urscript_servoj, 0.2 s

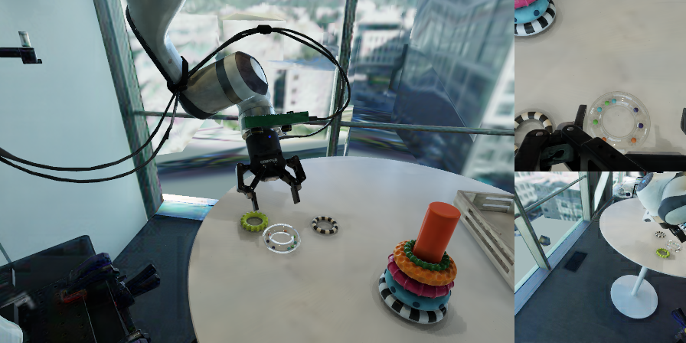R joints 3 29 4 -110 -42 108 -35, 529 -86 86, -27 -66 -70, -93 37 0, 87. Camera 200 -431 426, 55 69 -47, 78 -62 0
servoj([0.0584, 0.5088, 0.0694, -1.9271, -0.7360, 1.8810, -0.6040])
rq_move(0)

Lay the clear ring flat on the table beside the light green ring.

servoj([0.0491, 0.5061, 0.0753, -1.9254, -0.7334, 1.8804, -0.6086])
